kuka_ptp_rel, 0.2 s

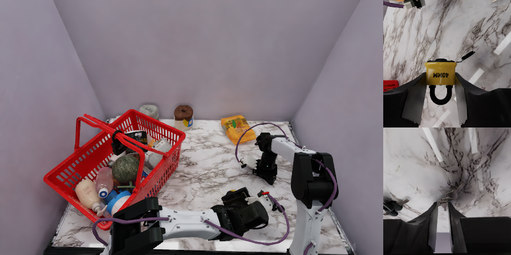R joints 1 123 89 -61 2 -72, 370 -331 14, -10 -3 -99, 95 -29 -9, 17. L joints -75 116 79 -6 -42 10, 241 -137 100, 78 -35 -51, -62 -54 -57, 44. Camera -79 30 826, 70 1 -72, 2 -100 1

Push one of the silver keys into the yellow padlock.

R: PTP_REL {A1 -0.89, A2 -0.07, A3 -0.09, A4 0.22, A5 0.56, A6 -6.21}
R: GRIP(2.0)
L: GRIP(29.7)
